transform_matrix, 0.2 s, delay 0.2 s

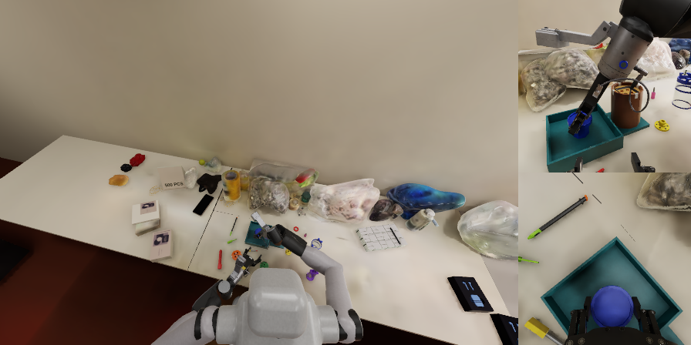R 490 50 52, 40 29 -87, 59 -80 0, 57. L 356 77 69, 79 -56 -26, -58 -81 0, 70. Camera -42 72 1269, 65 -1 -76, 0 -100 2
right matrix: 0.699 0.594 0.397 0.490 0.518 -0.804 0.292 0.050 0.493 0.001 -0.870 0.052; gripper: 0.057
left matrix: 0.210 -0.581 0.787 0.356 -0.147 -0.814 -0.562 0.077 0.967 0.002 -0.256 0.069; gripper: 0.070

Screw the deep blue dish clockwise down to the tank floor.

right matrix: 0.813 0.355 0.461 0.488 0.309 -0.935 0.176 0.053 0.494 -0.001 -0.870 0.052; gripper: 0.053
left matrix: 0.209 -0.580 0.787 0.356 -0.148 -0.815 -0.561 0.077 0.967 0.001 -0.256 0.069
